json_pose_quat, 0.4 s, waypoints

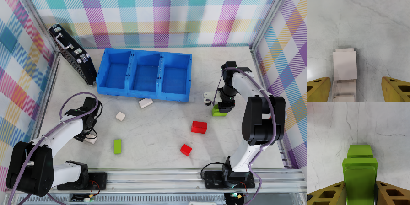R 311 -310 71, 0 1 -100, 100 2 0, 31. L 220 328 50, 25 40 -88, 90 -44 5, 58. Camera -165 -12 950, 50 1 -87, -1 -100 -2
{"right": {"position": [0.311, -0.310, 0.071], "rotation": [0.002, -0.700, -0.714, -0.002], "gripper": 0.031}, "left": {"position": [0.220, 0.328, 0.050], "rotation": [0.106, -0.820, -0.518, -0.219], "gripper": 0.058}}

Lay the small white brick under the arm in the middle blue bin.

{"right": {"gripper": 0.000}, "left": {"position": [0.208, 0.337, 0.041], "rotation": [0.138, -0.813, -0.523, -0.217], "gripper": 0.057}}
